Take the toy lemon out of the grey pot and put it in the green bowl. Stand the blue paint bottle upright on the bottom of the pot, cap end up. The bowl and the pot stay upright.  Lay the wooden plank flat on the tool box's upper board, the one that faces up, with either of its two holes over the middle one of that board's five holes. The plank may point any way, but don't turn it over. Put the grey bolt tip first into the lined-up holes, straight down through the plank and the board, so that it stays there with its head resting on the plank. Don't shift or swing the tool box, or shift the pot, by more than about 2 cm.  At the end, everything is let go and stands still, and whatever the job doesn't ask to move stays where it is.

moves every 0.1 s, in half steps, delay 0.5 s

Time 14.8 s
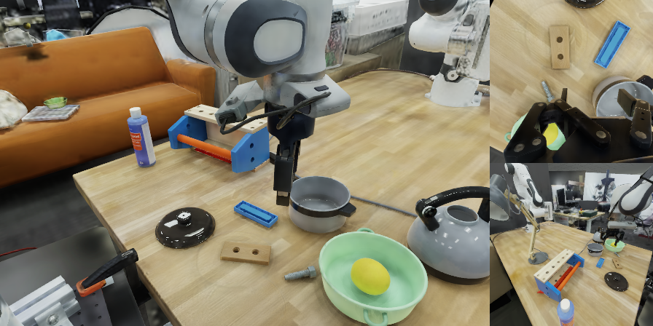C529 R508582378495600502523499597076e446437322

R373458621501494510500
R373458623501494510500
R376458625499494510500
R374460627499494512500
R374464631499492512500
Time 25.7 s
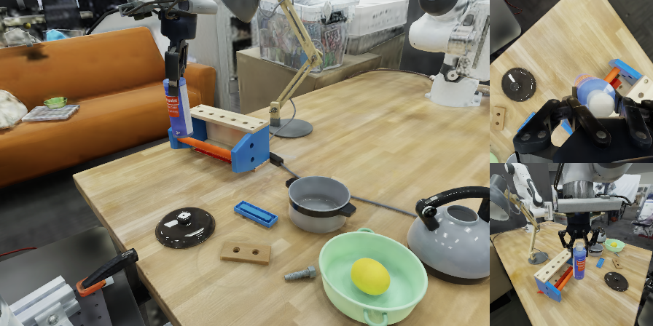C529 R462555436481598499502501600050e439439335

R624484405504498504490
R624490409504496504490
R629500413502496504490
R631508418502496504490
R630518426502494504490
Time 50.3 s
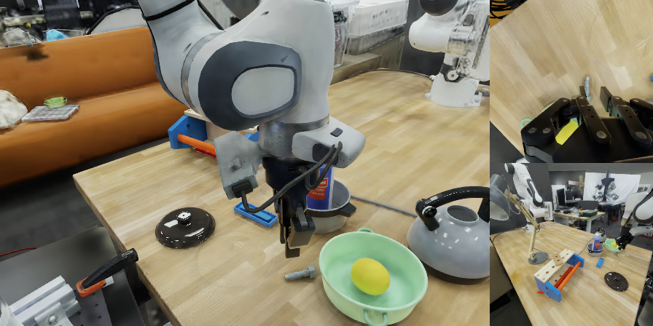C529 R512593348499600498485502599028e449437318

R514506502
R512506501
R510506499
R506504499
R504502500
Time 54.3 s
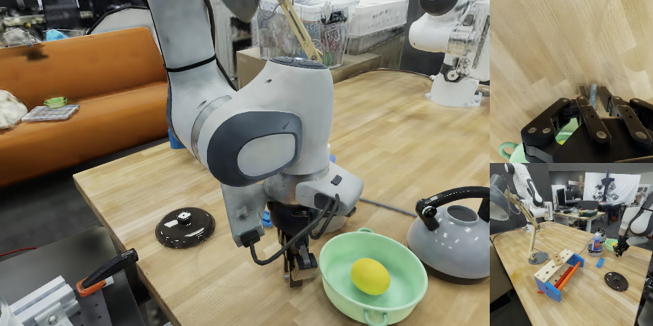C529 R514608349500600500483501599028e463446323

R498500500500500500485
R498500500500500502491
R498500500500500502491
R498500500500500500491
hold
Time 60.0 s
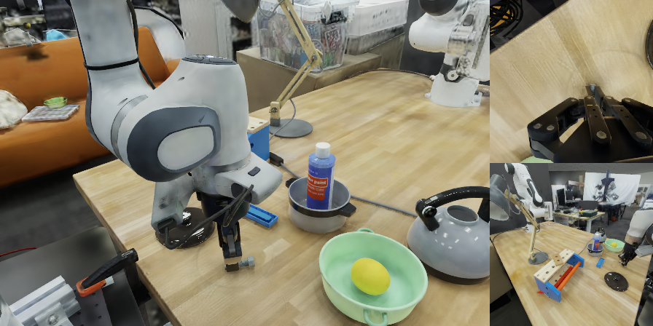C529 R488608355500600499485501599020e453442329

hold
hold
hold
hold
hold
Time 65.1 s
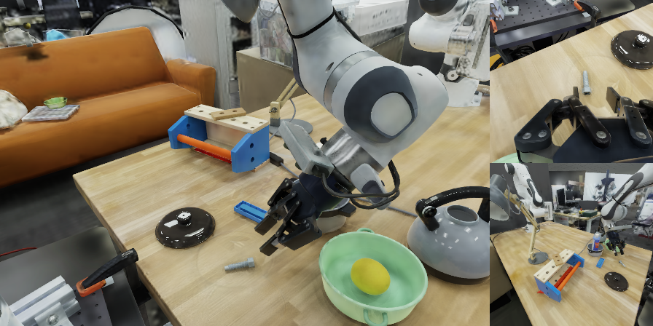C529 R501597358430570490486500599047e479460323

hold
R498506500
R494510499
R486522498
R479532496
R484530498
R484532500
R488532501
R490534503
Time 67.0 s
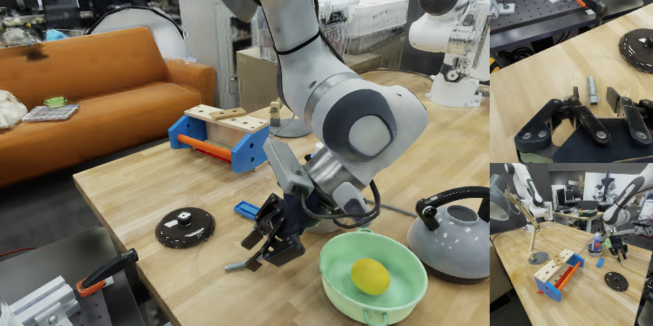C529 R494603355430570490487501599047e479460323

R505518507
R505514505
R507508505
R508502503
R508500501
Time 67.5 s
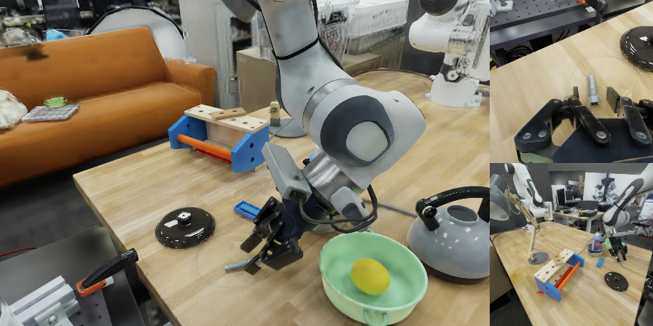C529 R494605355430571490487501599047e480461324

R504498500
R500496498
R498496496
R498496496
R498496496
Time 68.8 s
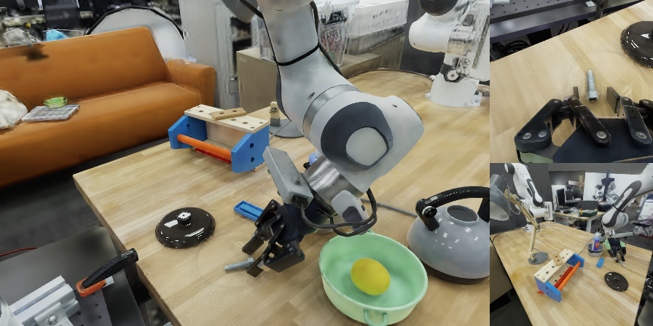C529 R495607356430571489485500599047e481463325

R500498500500500500460
R500498500500500500460
R500498500500500500467
R500498502500500500477
R500498502500500500482
R500498502500500500482
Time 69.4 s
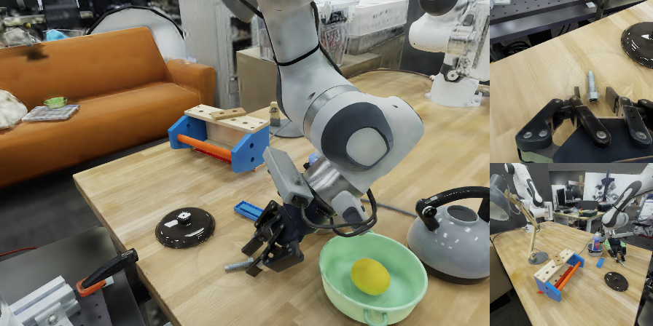C529 R494607356430571489485500599034e481463325

R500498502500500500482
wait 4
R500490500
R500478500
R499452508501500492490
R498428518502500486490
R489404546505498471490
R478388569508498461490
R468394602508500447490
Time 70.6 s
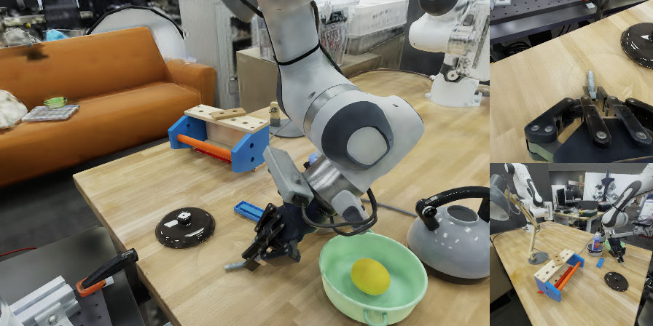C529 R494606356430570489485500599018e479461325

R460404623509500439490
R455420636510502434490
R454430640510502434490
R458438642513504436490
R466442639513502436490
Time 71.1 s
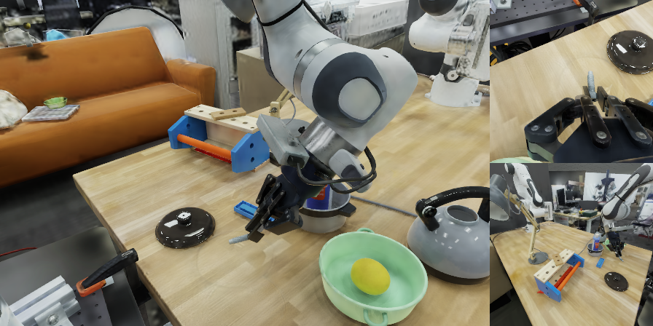C529 R497592366442581490481499598018e468451325

R474444638515502436490
R478446639515502436490
R478446643517502438490
R477446648517500438490
R478444654519500439490
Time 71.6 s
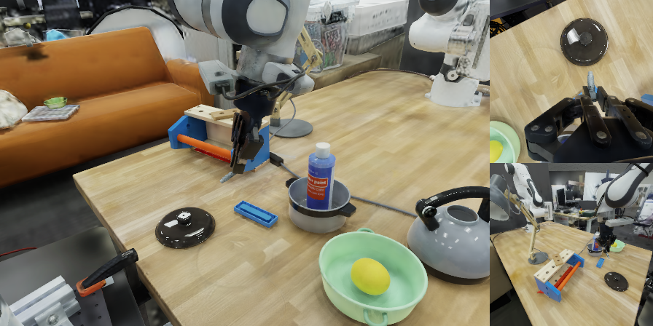C529 R490577396478598495478500598018e447439327

R480444661519500441490
R483448667522500443490
R486456673520500445490
R488476658517502452490
R491492648515502458490
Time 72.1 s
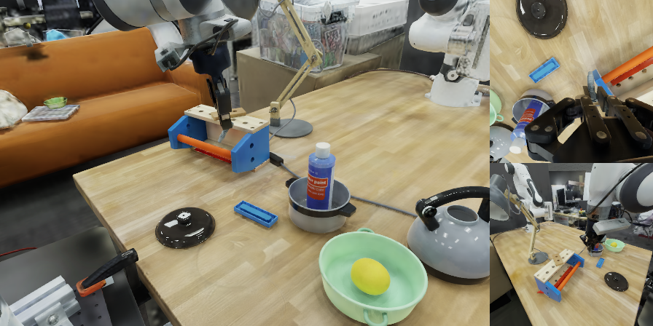C529 R485565424521598502475503597018e436437331

R496522617513502470490
R498544589510502479490
R502562556505502489490
R504568534
R505560522
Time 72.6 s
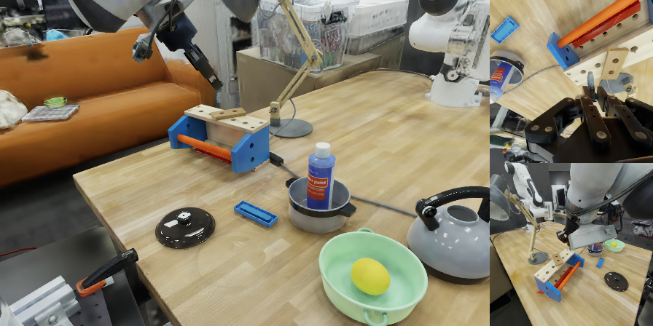C529 R480553451555582514473501596018e433440339

R502550516
R498536514
R495528513
R493524513
R493522511
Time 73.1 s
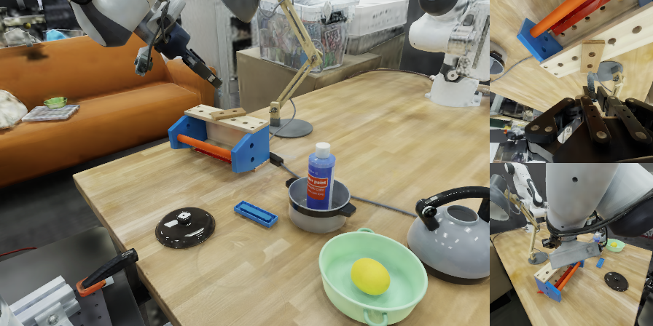C529 R480558460563576517474501596018e433446349

R493522511
R493524509
R493522509
R495516507
R499510506
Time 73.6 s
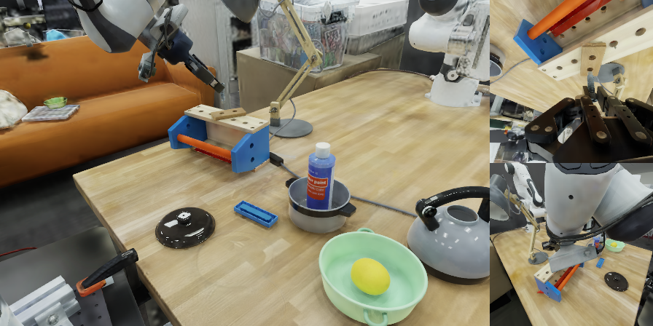C529 R481560461564575516474501597018e434447351

R500502504
hold
hold
hold
hold
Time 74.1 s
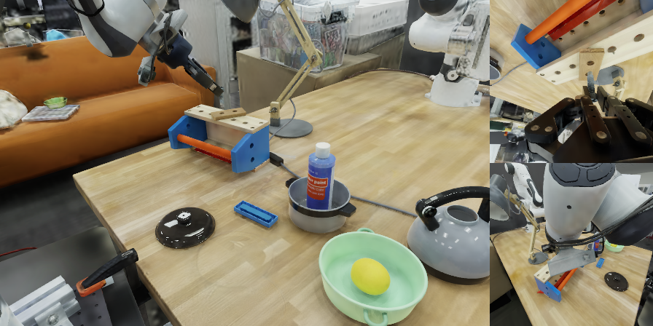C529 R480563462563576516475501597018e435449352

hold
R500498496
R500498496
R500498496
R500498496
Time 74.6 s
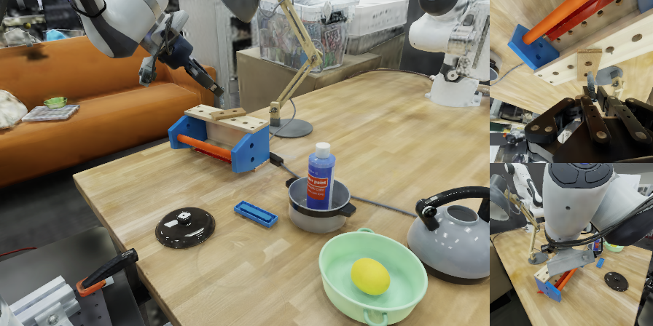C529 R480563462563576517474500597018e435449353

R500498496
R500498496
R500498496
R500498496
R500498496
R500498496
R500500496
R500502496
R498508496
R498512496
R498514496
R498518498
R498518500
R498520500
R498520502
R500520504
R501518506
R501516506
R499516506
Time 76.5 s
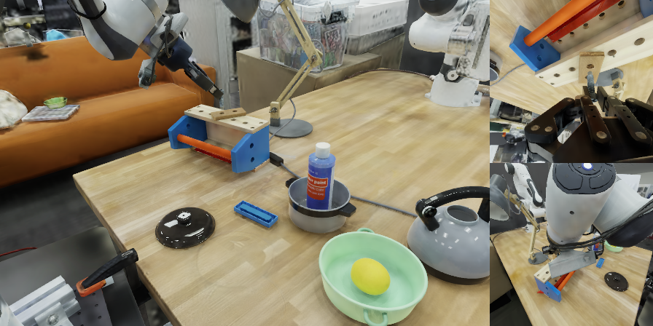C529 R480565461563576517473501596018e435449353

R499516506
R499514506
R499510508
R501504508
R501498510
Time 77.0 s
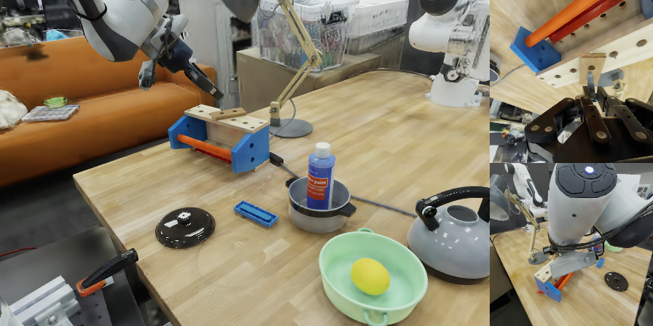C529 R480565461563576517474501596018e435449353

R501498508
R501498506
hold
hold
hold
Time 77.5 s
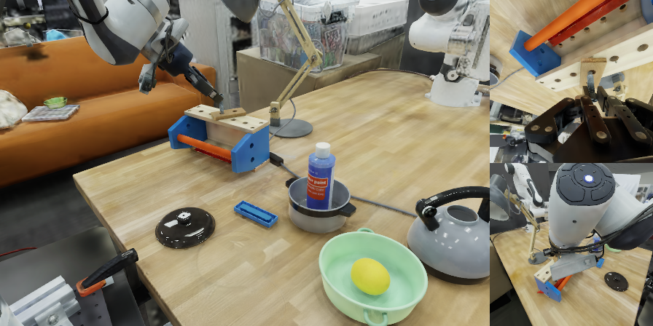C529 R480567461563576517474500597018e435450354

hold
hold
R500500498
R500502498
R500504498
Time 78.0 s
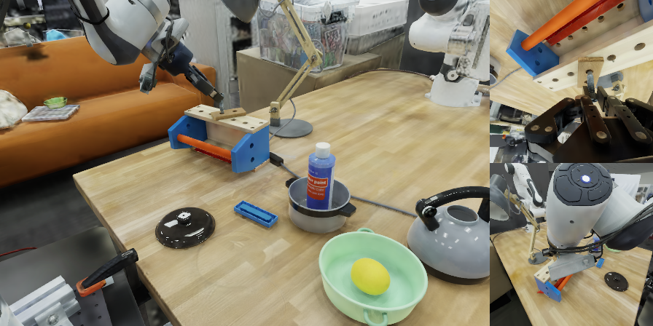C529 R480567462563576517474500597018e435450354

R500508498
R500508500
R500510500
R500508500
R502508502
R502506502
R502506502
R500504504
R500502504
hold
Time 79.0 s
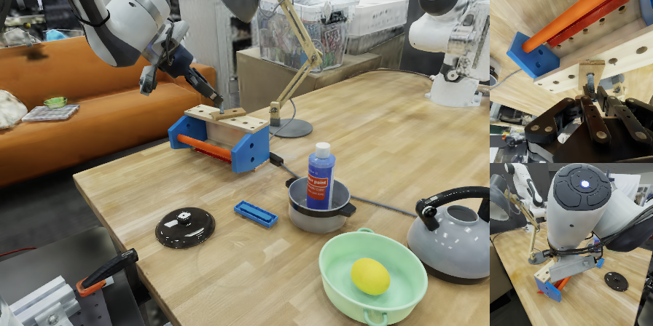C529 R480569462562576516474501597018e435451355

hold
hold
hold
hold
hold
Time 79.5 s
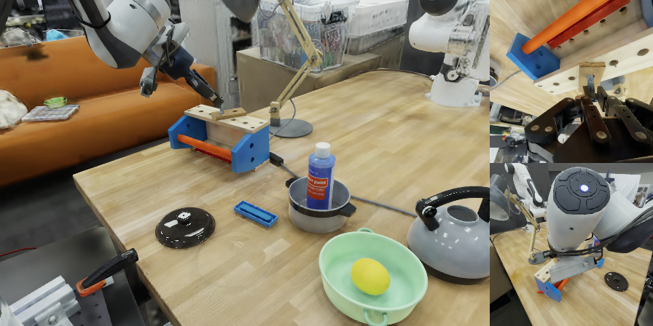C529 R480569462563576516474501597018e436451355

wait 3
R500498500
R500498500
R500498500
R500500500
hold
hold
R500502500
R500504500
R500508500
R500510500
R500512500
R498514500
R500518500
R500520500
R500522502
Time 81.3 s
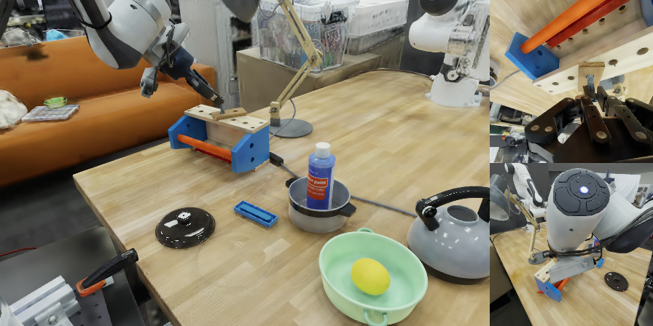C529 R480570462563576517474500597018e436452355

R500520502
R500516502
R500510502
R500506502
hold
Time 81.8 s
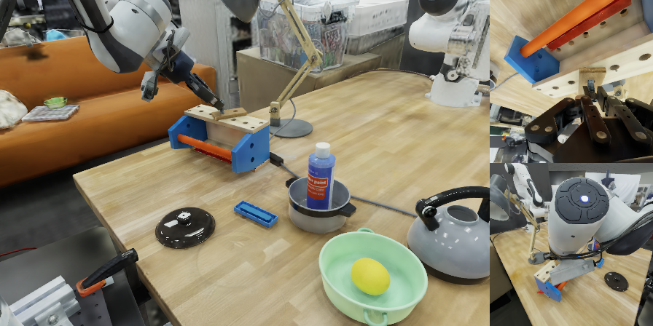C529 R480573462563576517474500597018e436452356

hold
hold
R500500502500500500526
R500500502500500500526
R500500502500500500526
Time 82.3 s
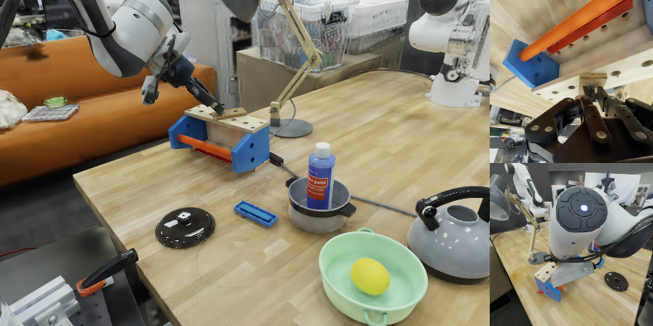C529 R480575462563576517474500597018e436453357

R500500500500500500517
R500500500500500500508
hold
hold
hold
hold
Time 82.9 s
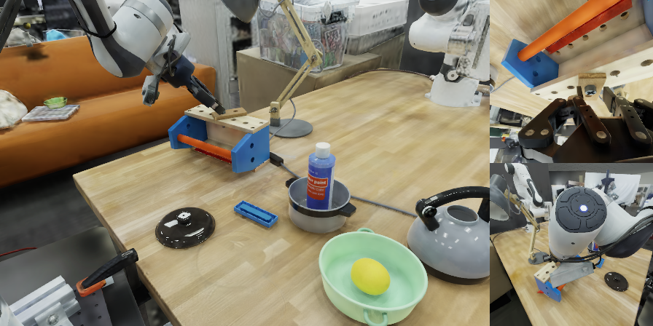C529 R480575462563576517474500597045e436454358

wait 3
R498496498
R498494498
R492482497
R487470495
R477448491
R470428483
R463416476
R460412466
R465426460492500501500
R471442455492500501500
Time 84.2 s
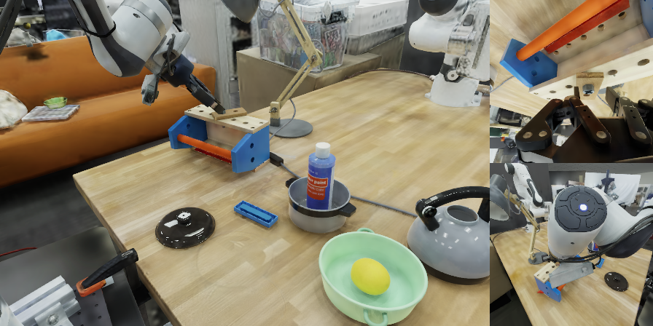C529 R479573463563576518473499596044e435453357

R481464456492500501500
R489480457492502501500
R491490461490502501500
R492494465490502501500
R494492466490502501500
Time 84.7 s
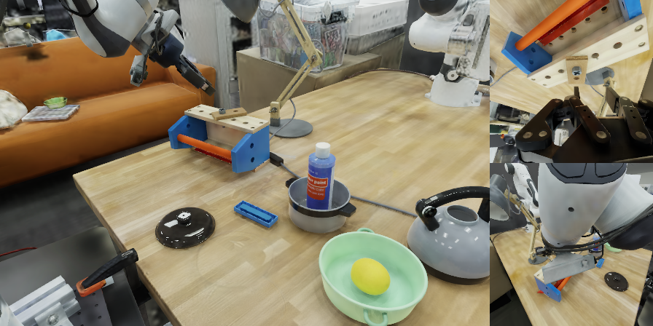C529 R474560465563575520473496596044e433448353

R492492467492502501500
R493490473494500501500
R496490480
R501494488
R503498494
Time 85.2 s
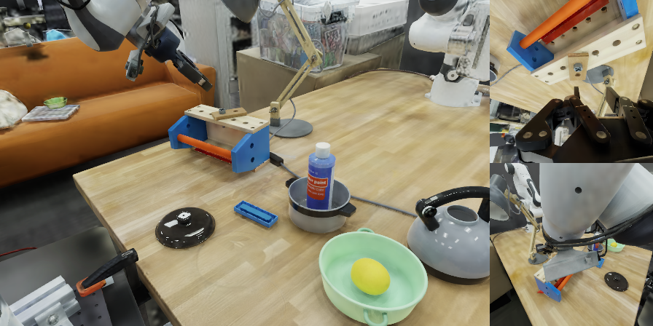C529 R473559463563576519474497596044e432446350

R504502500
R502504502
R501504506
R499504506
R499502506
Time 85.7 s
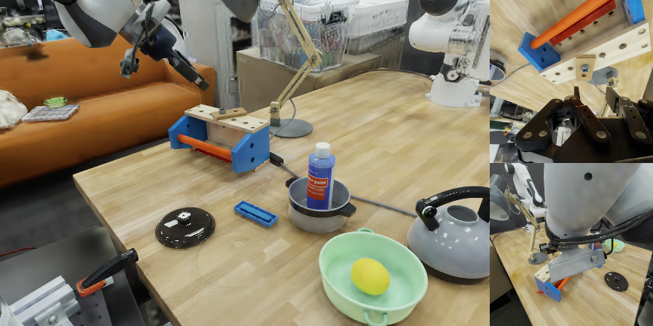C529 R472557460563576517474500596044e431445348

R499502506
R501502506
R501502506
R501502506
R501502506
R501502506
R501502506
R501502506
R501502506
R501502506
R502502504
R502502504
R502502504
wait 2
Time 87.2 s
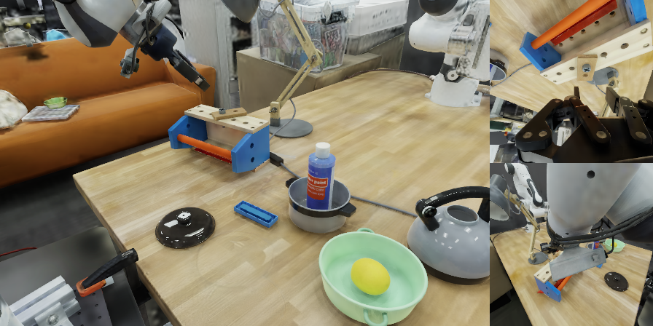C529 R472557460562576517474500596044e431444348

hold
hold
hold
hold
hold
hold
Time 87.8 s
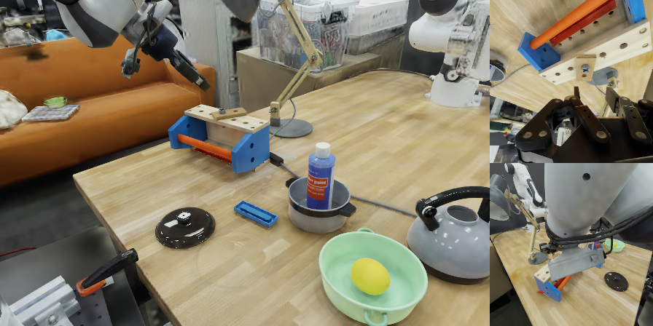C529 R472558460562576517474500596044e431445348

done
